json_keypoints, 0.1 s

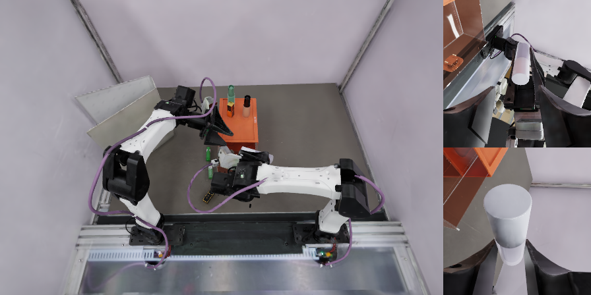R 214 -85 230, 90 -22 -39, 31 -32 90, 30. L 276 33 258, -11 -92 -37, 11 -38 92, 52. Camera -155 30 924, 51 3 -86, -1 -100 -4
{"right": {"points": [106.0, -59.0, 276.0, 205.9, -77.3, 207.3, 221.3, -93.2, 252.3]}, "left": {"points": [289.9, 143.7, 303.0, 280.4, 19.4, 291.2, 272.2, 47.0, 225.6]}}

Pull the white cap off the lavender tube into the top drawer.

{"right": {"points": [108.2, -54.8, 277.0, 216.9, -78.3, 231.0, 221.6, -84.4, 249.4]}, "left": {"points": [275.2, 143.0, 305.5, 256.3, 19.2, 303.2, 242.4, 43.4, 237.0]}}
